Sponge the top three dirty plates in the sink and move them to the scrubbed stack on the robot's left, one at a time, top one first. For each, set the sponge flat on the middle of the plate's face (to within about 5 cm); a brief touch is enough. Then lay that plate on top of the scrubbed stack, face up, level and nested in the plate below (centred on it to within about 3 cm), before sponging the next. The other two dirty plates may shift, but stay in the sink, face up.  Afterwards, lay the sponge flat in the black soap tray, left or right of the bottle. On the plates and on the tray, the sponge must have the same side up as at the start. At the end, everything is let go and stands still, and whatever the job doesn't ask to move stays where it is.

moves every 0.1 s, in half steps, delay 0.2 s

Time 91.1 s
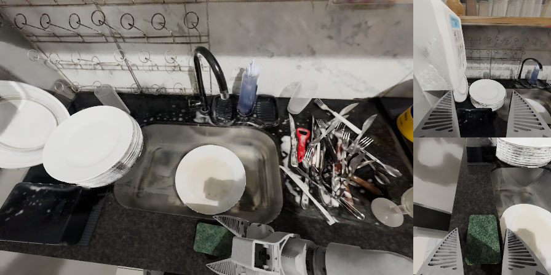C560 R497632246435575512518499598097e578567155 L381542229507536593600500492119e383551083

R502516498
R502510500
R500506500
R500504500
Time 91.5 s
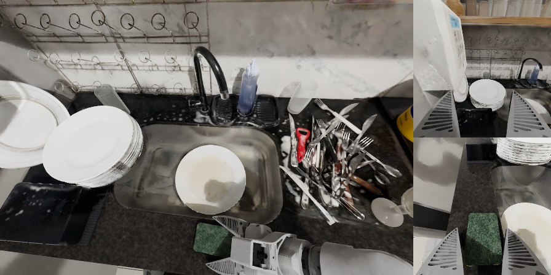C560 R497635246435575512518500598097e577569155 L381542229507536593600500492119e383551083

R502504500
R502504500
R502504500
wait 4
R500500500500500500463
R500500500500500500463
R500500500500500500482
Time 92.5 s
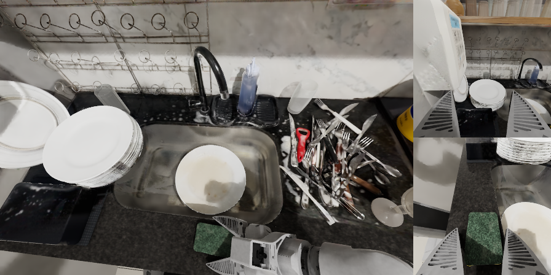C560 R497635246435575512518500598078e577569155 L381542229507536593600500492119e383551083

R500500500500500500495
R500500500500500500495
R500500500500500500495
R500500500500500500505
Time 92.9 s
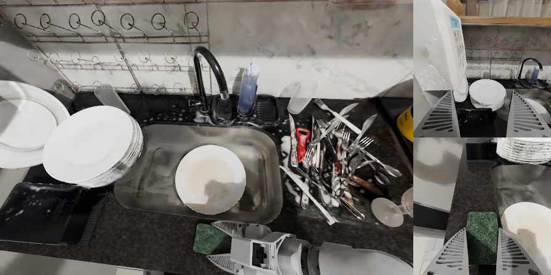C560 R497635246435575512518500598065e577569155 L381542229507536593600500492119e381551083

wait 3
R500482500 L509506509498508502460
R500464500 L516514521498514504460
R498446502 L531524535499526508460
R498438504498504500500 L542532544497536510460
R500448518500514500500 L551534545499540512466
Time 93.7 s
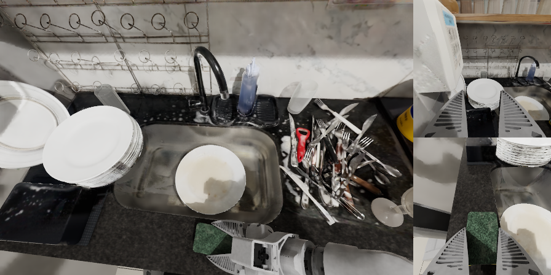C560 R497630246435575512518500598065e578567155 L383546234515538591598502483064e372553088

R502466524500522500500 L554536545503540512490e423544580
R500486524498526500500e487526493 L558536543509540509500e460560570
R498498526498528500500e477542494 L562540538511540509500
R495502531498532502500 L564542536515540509500
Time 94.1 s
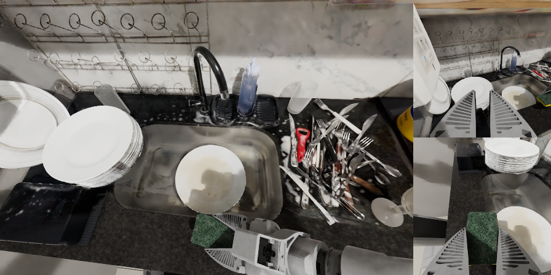C560 R498621252438575522531499595065e578566156 L393555243537540584589510456029e356560101

R497500532498532502500 L565544534519540508500
R495500531498532502500 L563550528523538510500e498494496
R495498533498532502500 L554554521523536512500e490488499
R495494535498532502500 L546552516523532514500
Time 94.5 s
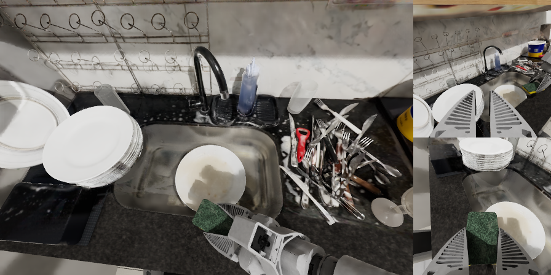C560 R499623259445575536553499585065e573575156 L405564250556533576574522436029e354567108

R496492539500532502500 L542548520525528514500
R494490539500532502500 L542546522525528514500
R491490537500532504500e463528536 L540546522526526516500
R489490537500530504500e487502533 L540544524528524519500
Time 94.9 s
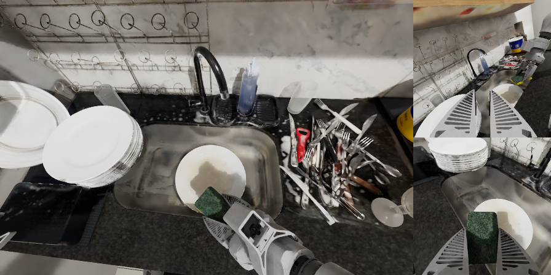C560 R500623267455576548572499569065e565583160 L415576254569527567556539427029e351568113

R502496542500534500500 L542544524528524521500
R506498546500536498500 L543544526528522521500
R505498548500536500500 L543544528528522523500
R503500548500536500500 L541542528526520524500e478508566
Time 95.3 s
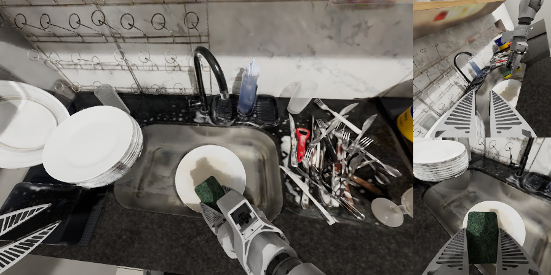C560 R498623274465575556585500553065e558588166 L424587259576526560536560429029e348573124

R498504546500534502500 L541540528527520526500e478504568
R492506543500530502500e480506520 L543542528525520528500
R490508541500528502500e500494518 L543540530525518528500
R510510545504528500500 L541540532523518530500
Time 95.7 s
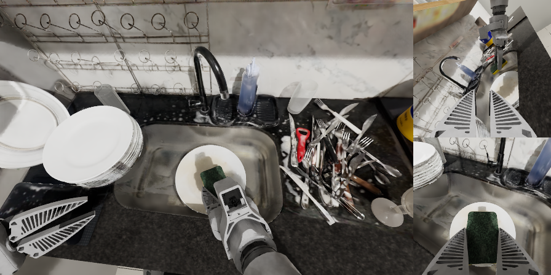C560 R498626282479576562595500532065e551592171 L433597264579530553514576437029e344575137

R502518542502524502500 L541540530523518530500
R502532540500522502500e561446528 L539538534523516530500
R519532550502522500500e554446535 L539538534521516530500
R530540561506518497500e504488520 L536536537519516532500
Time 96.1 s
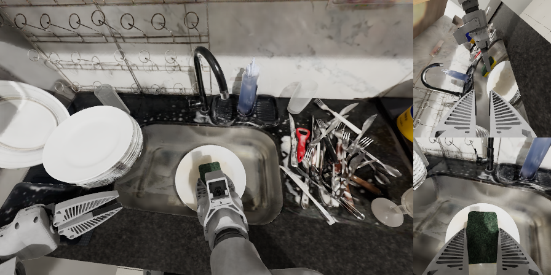C560 R495635287488577563599501516065e552589174 L443608269578539549489585449029e343576151

R511570551504508498500 L532534539519514534500
R493596535 L522542542517516533500
R493600529 L516550545513518531500e502480588
R484586518 L502568546509524527500e507476600
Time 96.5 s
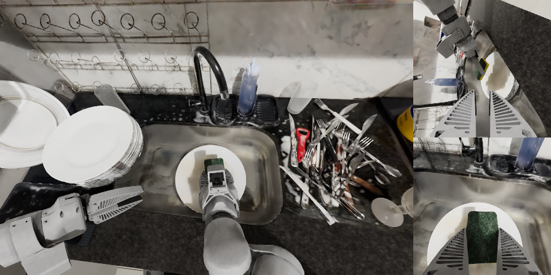C560 R499648297495575566600499508065e554587177 L450618275573552545464585462029e343575167

R477570508e459528490 L492576547504528526500
R482546504e469524489 L490556541502520520500
R487532495 L491528537503512512500
R496520496 L498514518503506506500
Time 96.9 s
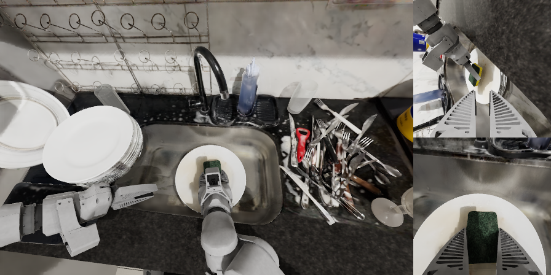C560 R496663300495575566600499508065e548591177 L451634281569564534443577471029e346573183

R498518498 L501500510
R498514496 L502496502
R497510494
R499508492
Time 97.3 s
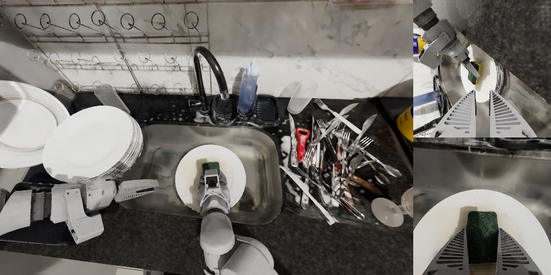C560 R496665301495574567600500508065e546593176 L450636283569565533441576473029e347572188

R499508492
R499508492
R499508492
R499508492
R499508492
R508496495 L504508504
R516482500 L511516507
R545468512 L517518508
R571454525 L519516510
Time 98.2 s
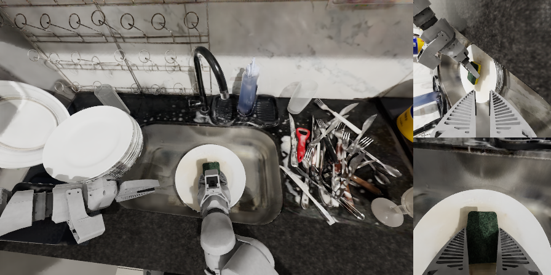C560 R496665300495575566600500508065e547592176 L451637284568565533440576474029e348572188

R594464533 L519516510
R604478534e538474498 L519516510
R599490529e530480497 L519518510
R584500520 L519518510
